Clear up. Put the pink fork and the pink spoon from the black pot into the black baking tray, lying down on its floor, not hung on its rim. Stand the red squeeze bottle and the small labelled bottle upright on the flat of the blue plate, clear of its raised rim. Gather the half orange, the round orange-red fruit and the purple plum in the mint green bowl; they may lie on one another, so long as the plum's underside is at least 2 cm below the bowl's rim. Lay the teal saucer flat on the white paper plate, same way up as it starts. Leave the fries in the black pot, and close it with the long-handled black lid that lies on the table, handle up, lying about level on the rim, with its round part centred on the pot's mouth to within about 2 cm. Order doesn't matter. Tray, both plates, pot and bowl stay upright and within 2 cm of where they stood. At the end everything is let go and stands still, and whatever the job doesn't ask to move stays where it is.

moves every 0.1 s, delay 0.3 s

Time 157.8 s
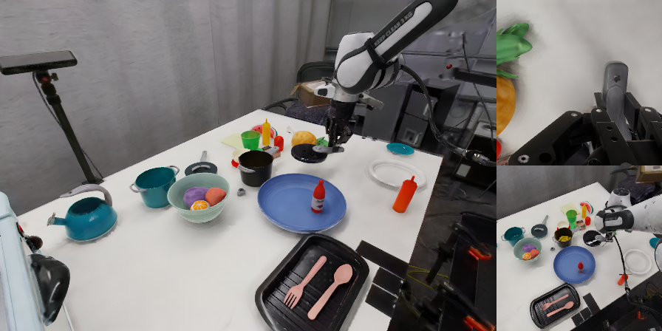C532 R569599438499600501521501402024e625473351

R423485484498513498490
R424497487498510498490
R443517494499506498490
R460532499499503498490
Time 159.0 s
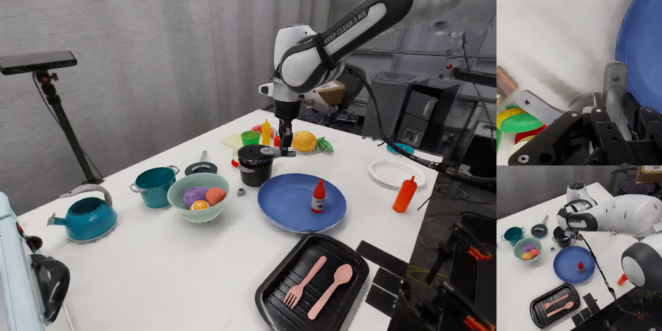C532 R527596424500600499499499400024e609482351

R496510506
R496508506
R496507506
R496506505
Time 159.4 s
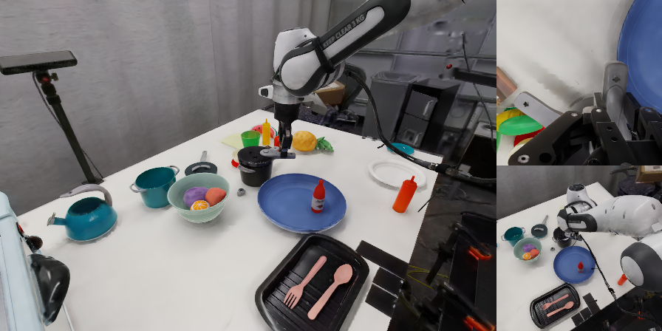C532 R527598425500600499499499400024e608483351

R496505505
R496505505
R497504504500500499528
R498502502500499499528
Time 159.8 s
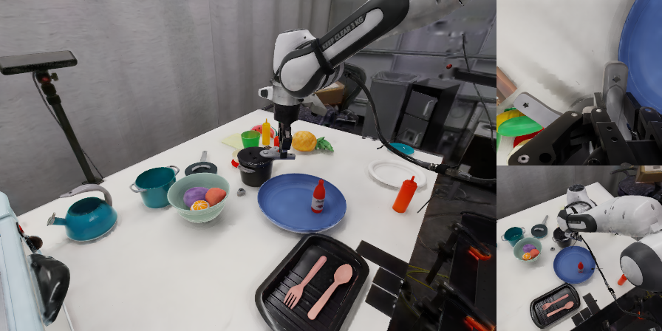C532 R527598425500600499499499400024e608484351

R499501500500499499528
R501501498500499499518
R502499498500499499508
R502499498
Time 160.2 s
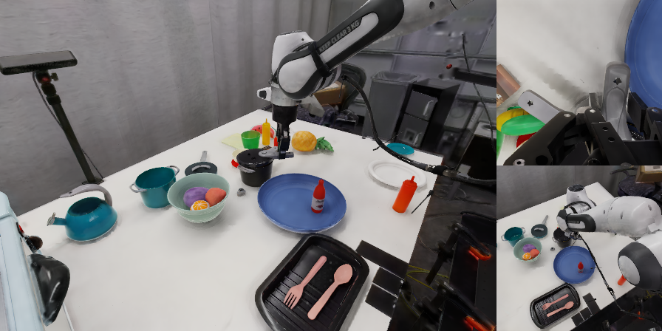C532 R525599427499600500499500400039e607485352

R503498498
R503498498
R503498498
R502498498
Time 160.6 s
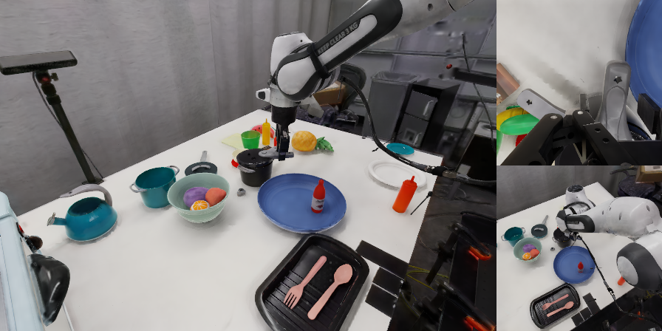C532 R525600426500600500499500400052e606485352

R502498499
R501498499
R501498499
R501498499
R501498499
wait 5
